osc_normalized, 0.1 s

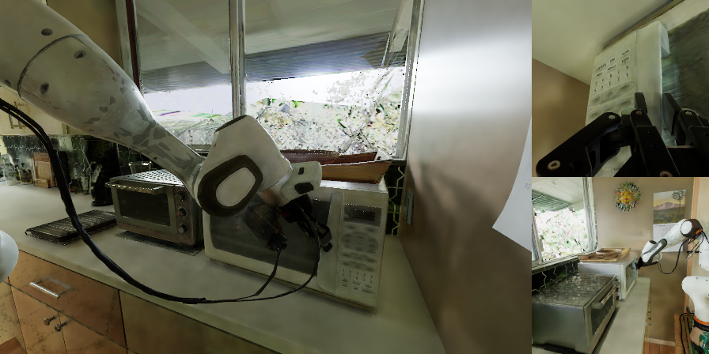R 504 -483 176, 48 -39 -79, 63 78 0, 22. Camera 31 -590 422, 86 47 -18, 48 -88 0

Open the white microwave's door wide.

[0.006, 0.002, -0.001, 0.004, -0.001, 0.002, 1.00]
